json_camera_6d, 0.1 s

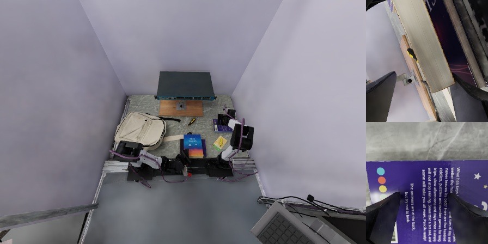R 362 7 1093, 0 -14 99, 100 3 0, 65. L 21 239 896, 71 -20 68, -39 69 61, 70. Camera 975, 3 -51 -86
{"right": {"position": [0.362, 0.007, 1.093], "rotation": [0.028, -0.990, -0.135, 1.000, 0.028, 0.002], "gripper": 0.065}, "left": {"position": [0.021, 0.239, 0.896], "rotation": [0.589, 0.697, -0.409, -0.393, 0.689, 0.609], "gripper": 0.070}}

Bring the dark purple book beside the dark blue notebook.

{"right": {"position": [0.334, 0.045, 1.099], "rotation": [0.042, -0.999, -0.021, 0.999, 0.042, 0.033], "gripper": 0.065}, "left": {"position": [-0.005, 0.252, 0.906], "rotation": [0.586, 0.709, -0.393, -0.470, 0.692, 0.547], "gripper": 0.070}}
